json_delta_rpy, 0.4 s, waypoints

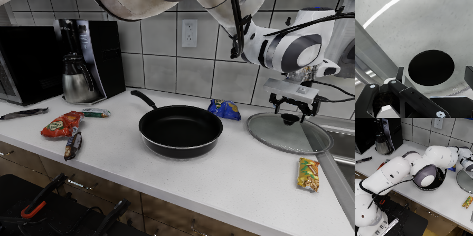R 680 -513 61, 25 -15 -96, 51 86 0, 83. Camera 15 -318 347, 83 30 -47, 34 -94 2

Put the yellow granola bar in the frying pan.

{"arm": {"position": {"x": -2.9, "y": 0.0, "z": 26.7}, "rotation": {"roll": -0.1, "pitch": 0.0, "yaw": -0.3}}}
